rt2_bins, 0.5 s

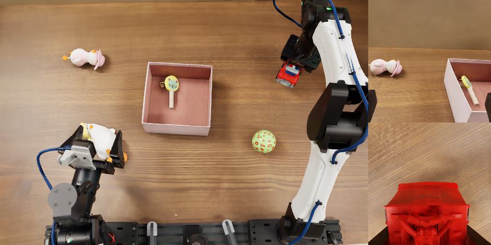R 473 -315 78, 9 -9 -99, -52 -86 3, 48. L 240 225 182, 98 -18 -7, -18 -98 7, 95. Camera 32 26 896, 31 -1 -95, -2 -100 0

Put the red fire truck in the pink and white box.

0 125 135 152 128 129 142 143 128 128 128 128 128 128 0
